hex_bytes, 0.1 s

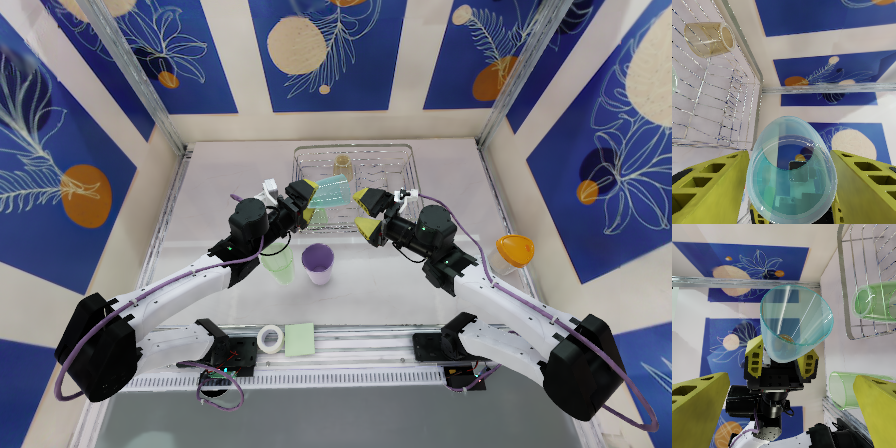R 45 584 387, -82 8 57, 8 100 -2, 92. L -60 586 429, 66 12 74, 12 -99 5, 63. Camera 854, -1 86 51, 100 1 0

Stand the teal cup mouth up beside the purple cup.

8027F682080B80E8180017F87FE7FC7F880B7E3C59
